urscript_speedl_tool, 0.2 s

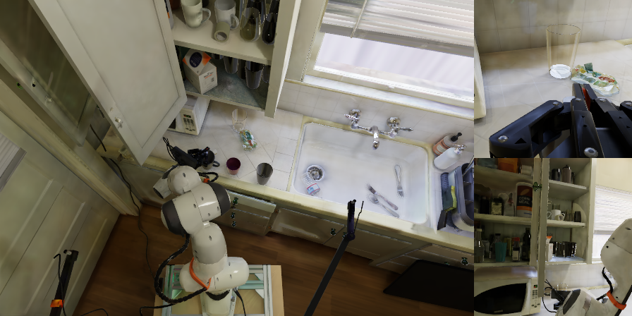R -151 1352 743, 58 25 78, 80 -2 -59, 7. Camera 1507, 0 89 46, 100 0 0

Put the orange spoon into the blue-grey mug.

speedl(in_tool([0.000, -0.001, 0.002, 0.03, 0.00, 0.02]), a=5)
rq_move(255)
